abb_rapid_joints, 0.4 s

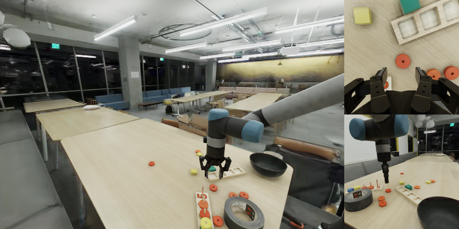R joints -199 -86 121 -125 -90 51, 469 -24 81, 0 0 -100, -94 -33 0, 50. Camera 401 542 511, 42 -87 -26, -90 -43 -1
MoveAbsJ [-199.4,-86.1,120.9,-124.9,-90.1,51.2], vmax, fine, tool0;
g_MoveTo 49.6;

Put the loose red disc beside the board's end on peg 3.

MoveAbsJ [-199.9,-84.9,122.3,-127.3,-89.9,50.7], vmax, fine, tool0;
g_MoveTo 49.7;
